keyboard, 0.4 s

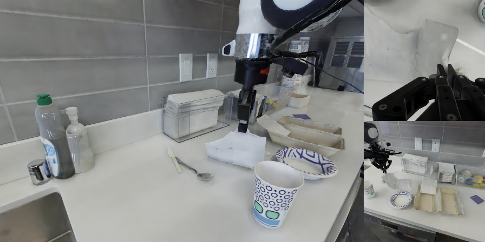R 161 189 449, 0 100 1, -42 1 -91, 8. Camera 340, 0 36 93, 100 -1 0

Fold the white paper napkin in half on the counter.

> x8
